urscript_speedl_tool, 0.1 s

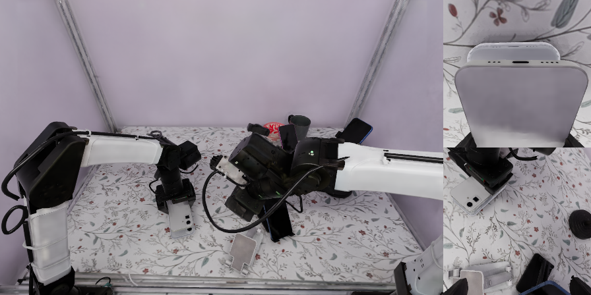R 38 449 367, -36 77 52, 52 -30 80, 93. L -149 622 440, 3 100 -3, 96 -3 29, 71. Camera 668, -1 64 77, 100 2 0

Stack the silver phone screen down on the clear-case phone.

speedl(in_tool([-0.056, 0.109, 0.030, 0.10, -0.75, 0.95]), a=5) # right
rq_move(2) # right
speedl(in_tool([-0.001, -0.004, 0.008, 0.03, -0.01, 0.00]), a=5) # left
rq_move(106) # left
